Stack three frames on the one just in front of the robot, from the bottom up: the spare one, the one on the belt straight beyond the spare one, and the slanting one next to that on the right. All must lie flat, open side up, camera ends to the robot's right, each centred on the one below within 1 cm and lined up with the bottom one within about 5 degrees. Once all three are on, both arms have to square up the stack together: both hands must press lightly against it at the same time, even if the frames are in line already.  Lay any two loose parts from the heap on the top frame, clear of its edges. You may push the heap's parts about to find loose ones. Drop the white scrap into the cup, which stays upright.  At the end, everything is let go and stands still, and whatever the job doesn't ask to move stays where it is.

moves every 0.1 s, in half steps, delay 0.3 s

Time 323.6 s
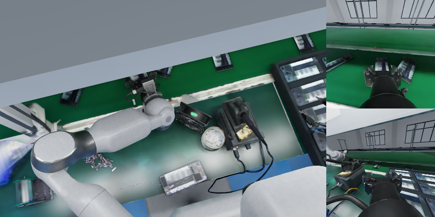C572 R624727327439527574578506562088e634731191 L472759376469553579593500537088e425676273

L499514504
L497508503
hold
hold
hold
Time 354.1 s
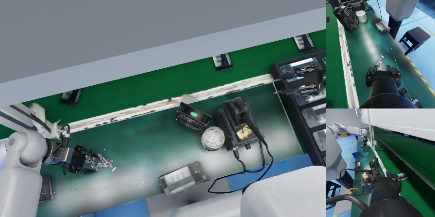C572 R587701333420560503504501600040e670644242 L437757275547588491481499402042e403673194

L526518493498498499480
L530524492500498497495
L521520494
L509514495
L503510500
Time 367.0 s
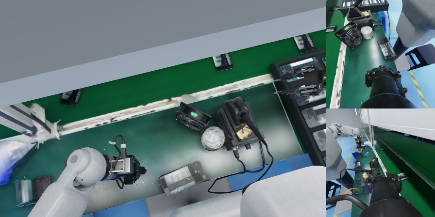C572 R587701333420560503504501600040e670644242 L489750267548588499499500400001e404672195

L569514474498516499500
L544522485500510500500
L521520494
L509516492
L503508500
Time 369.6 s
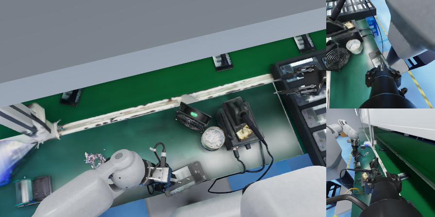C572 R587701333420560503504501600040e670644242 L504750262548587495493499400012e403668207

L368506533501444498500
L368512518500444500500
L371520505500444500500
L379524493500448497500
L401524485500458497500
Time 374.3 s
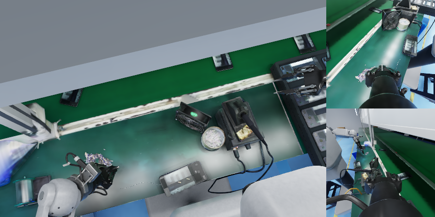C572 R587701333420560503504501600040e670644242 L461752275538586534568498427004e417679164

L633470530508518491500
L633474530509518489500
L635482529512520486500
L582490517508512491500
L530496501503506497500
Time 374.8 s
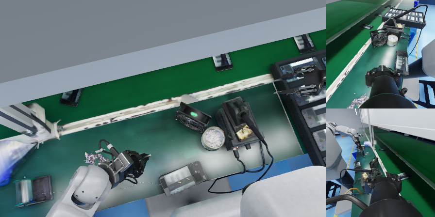C572 R587701333420560503504501600040e670644242 L493744284551579535557499418004e408671181

hold
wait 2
L516498506
L529498509501504498500
L561496514501508496500
L582496524503508497500
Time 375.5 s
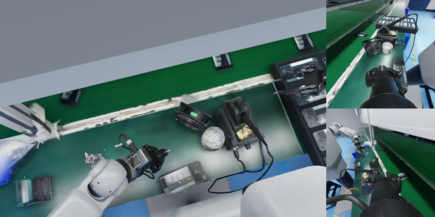C572 R587701333420560503504501600040e670644242 L504743286556575535553500415004e403674197

L593498525503512497500
L595500524504512495500
L594504528505510494500e517486636
L596508525504512493500e527480637
L579522527503508497500
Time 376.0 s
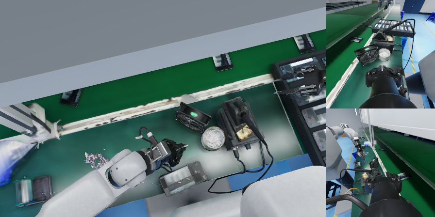C572 R587701333420560503504501600040e670644242 L524742292562572532546500411004e403675221

L571530528501504498500
L550526518e533484579
L531518513e526468553
L508510509
L500504503
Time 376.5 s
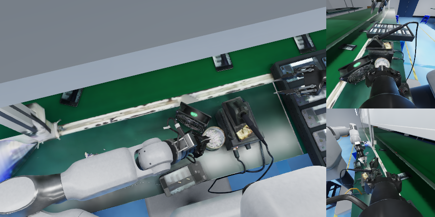C572 R587701333420560503504501600040e670644242 L545747297567568529541499409004e409674248

hold
hold
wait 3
L499498502501500498516
L499498502501500498516
L500500500500500500512
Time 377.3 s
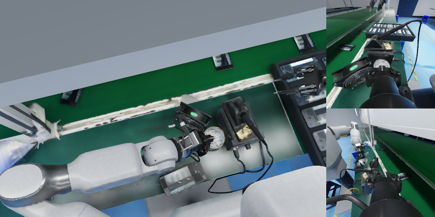C572 R587701333420560503504501600040e670644242 L546748298566569529541500409004e411671254

hold
hold
hold
hold
L497488497
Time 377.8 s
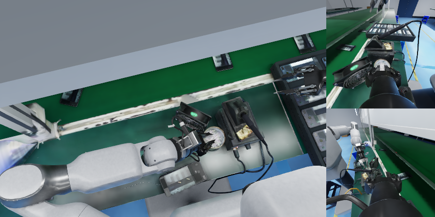C572 R587701333420560503504501600040e670644242 L545748299566569530541500409019e411669252

L493478496
L475456492
L458442488499504502500e480432437
L428454487501508506500e473432405
L398476488502512510500
L381492484497514510500
L374494486497514510500
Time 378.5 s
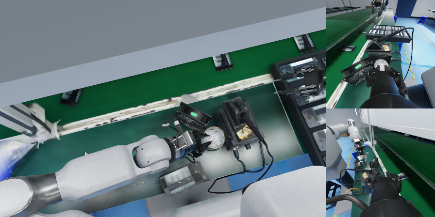C572 R587701333420560503504501600040e670644242 L537739295567570526537500407019e407664240

L370496488498512512500e490504387
L372494488498512509500e497510401
L380494488498512509500
L386496491498512509500
L408496491499510507500
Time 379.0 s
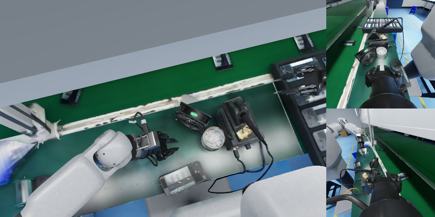C572 R587701333420560503504501600040e670644242 L506738288563577513521500402019e402662213

L426496496499506504500
L451496496499504504500
L467498499
L486498498
L494500501
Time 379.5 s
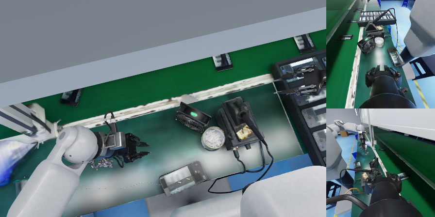C572 R587701333420560503504501600040e670644242 L484737286558581507512500401019e403666201

hold
hold
hold
hold
hold
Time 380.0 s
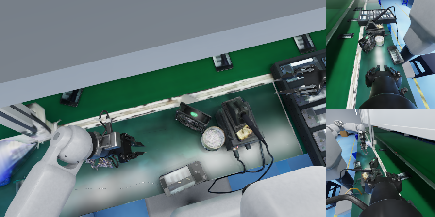C572 R587701333420560503504501600040e670644242 L482737286558581507512500401019e403667200

hold
hold
hold
hold
hold
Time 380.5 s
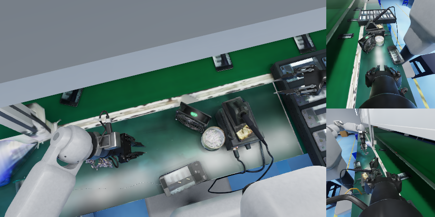C572 R587701333420560503504501600040e670644242 L482737286558581507512500401019e403667199

hold
hold
hold
hold
hold
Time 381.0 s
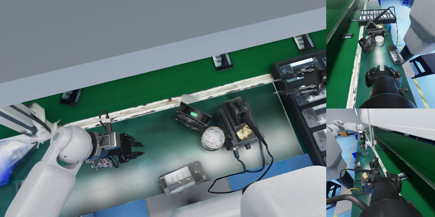C572 R587701333420560503504501600040e670644242 L482737286558581507512500401019e403667199

done
